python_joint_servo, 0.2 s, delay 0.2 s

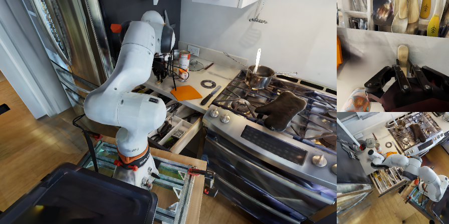R joints 7 54 7 -76 -4 130 27, 717 158 13, -2 4 -100, 25 97 3, 25. Camera -344 -251 706, 71 23 -67, 31 -95 0
arm.servo_j([0.120, 0.938, 0.114, -1.330, -0.063, 2.265, 0.469])
arm.gripper.move(0.025)

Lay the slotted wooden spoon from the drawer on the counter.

arm.servo_j([0.119, 0.940, 0.115, -1.328, -0.059, 2.262, 0.468])
arm.gripper.move(0.005)
